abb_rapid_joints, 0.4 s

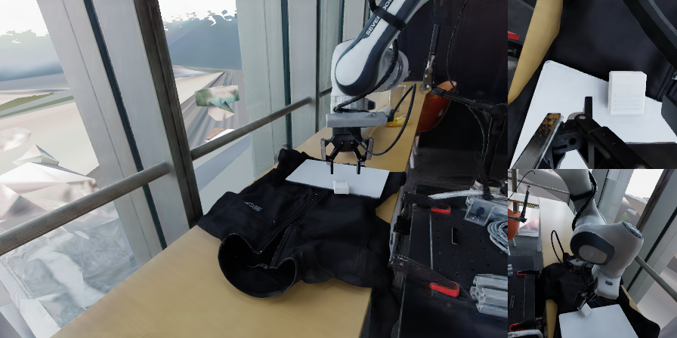R joints -14 22 1 -126 10 144 45, 523 -102 86, -6 13 -99, 92 40 0, 68. Camera 338 575 418, 55 -72 -41, -81 -57 -9
MoveAbsJ [-13.7,22.5,1.1,-126.0,9.6,144.1,45.4], vmax, fine, tool0;
g_MoveTo 68.2;

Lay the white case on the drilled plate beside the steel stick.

MoveAbsJ [-13.7,24.3,1.1,-124.4,9.6,143.6,45.5], vmax, fine, tool0;
g_MoveTo 67.9;
